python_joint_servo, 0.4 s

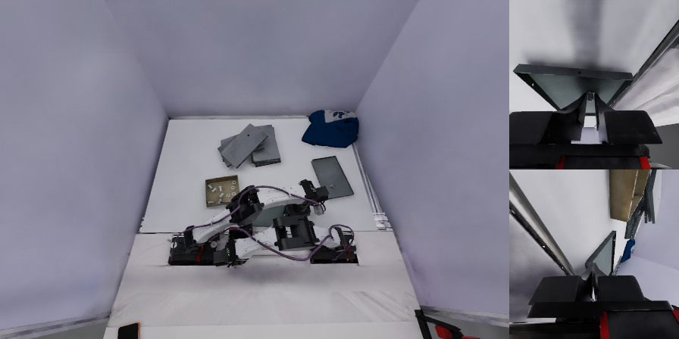R joints 97 133 88 -56 56 19, 85 64 22, 83 2 -55, 55 -10 83, 0. L joints -74 145 128 -76 1 10, 130 -117 22, -3 5 -100, -99 -11 2, 18. Camera -167 40 969, 50 -1 -87, -1 -100 0
right.servo_j([1.701, 2.319, 1.543, -0.973, 0.985, 0.330])
right.gripper.move(0.000)
left.servo_j([-1.283, 2.529, 2.232, -1.332, 0.009, 0.173])
left.gripper.move(0.018)

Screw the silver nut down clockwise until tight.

right.servo_j([1.701, 2.319, 1.543, -0.972, 0.986, 0.330])
left.servo_j([-1.333, 2.460, 2.149, -1.312, -0.005, 0.701])
left.gripper.move(0.000)
